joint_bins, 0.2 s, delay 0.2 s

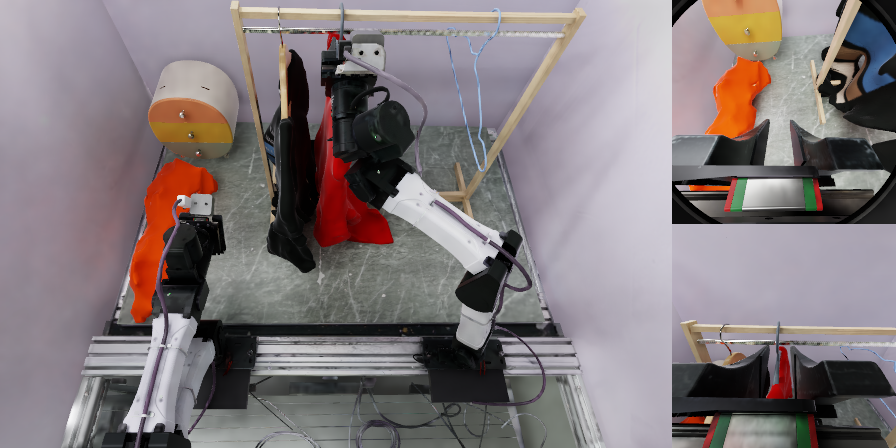R joints 54 107 116 30 44 -31, 387 14 574, 88 4 47, 4 -100 1, 36. L joints 1 30 23 -11 -3 5, 263 313 180, 95 4 -30, 1 -100 -9, 37. Camera -176 48 949, 50 -4 -86, 0 -100 4

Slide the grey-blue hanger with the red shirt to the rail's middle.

124 135 140 119 124 133 104 130 138 152 114 130 129 104
